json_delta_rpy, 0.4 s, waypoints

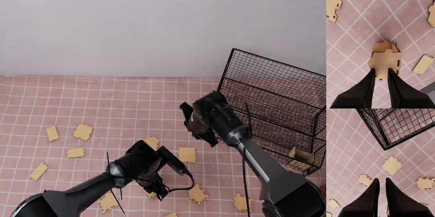R 363 -87 153, 15 9 -98, -77 -62 -17, 12. L 225 48 73, -5 1 -100, -70 -72 2, 19. Camera 18 8 939, 47 0 -88, 0 -100 1

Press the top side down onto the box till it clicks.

{"right": {"position": {"x": -0.2, "y": 0.1, "z": -0.1}, "grip": 0.11}, "left": {"position": {"x": 1.8, "y": -4.3, "z": 9.4}, "rotation": {"roll": -0.8, "pitch": -2.7, "yaw": -0.5}, "grip": 0.19}}
